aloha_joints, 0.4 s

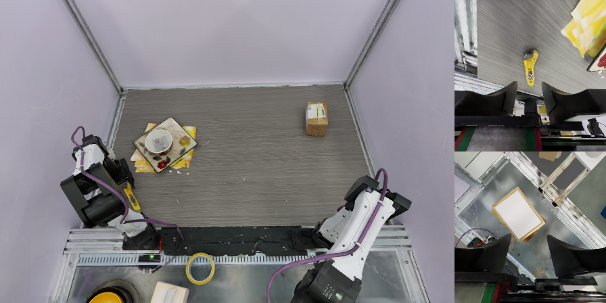R joints 140 82 83 -82 -47 -80, -261 -218 231, -55 -49 -67, -69 73 3, 86. L joints 33 87 55 -57 0 1, 181 422 59, 2 1 -100, 53 -85 0, 58. Camera -178 -1 944, 50 3 -86, -1 -100 -3
[0.578, 1.526, 0.965, -0.999, 0.001, 0.014, 0.66, 2.443, 1.433, 1.453, -1.435, -0.823, -1.398, 0.99]

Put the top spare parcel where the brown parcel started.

[0.578, 1.526, 0.965, -0.999, 0.001, 0.014, 0.67, 2.456, 1.428, 1.452, -1.472, -0.892, -1.397, 1.00]
